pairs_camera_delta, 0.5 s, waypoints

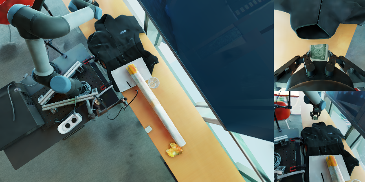R -373 -661 1289, -1 10 100, -72 69 -7, 62. Camera 1302, 0 -9 -100

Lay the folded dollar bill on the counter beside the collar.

position x=-17 y=-13 z=+3 rotation rx=+0.6 ry=+0.4 rz=-0.7 grip=-16
